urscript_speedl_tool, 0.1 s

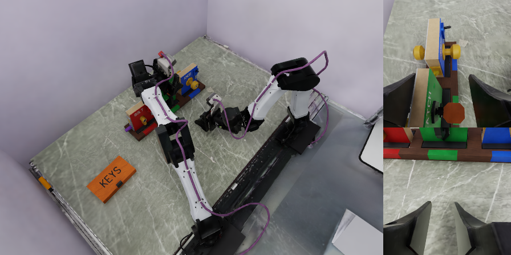R 38 879 613, -80 23 55, 58 9 81, 36. L -71 761 736, 65 27 71, 72 5 -69, 80. Camera 939, 0 84 54, 100 0 0

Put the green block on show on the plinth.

speedl(in_tool([0.000, 0.000, 0.000, 0.00, 0.00, 0.00]), a=5) # right
rq_move(154) # right
speedl(in_tool([0.131, 0.103, -0.048, 0.02, 0.14, 0.11]), a=5) # left
rq_move(29) # left
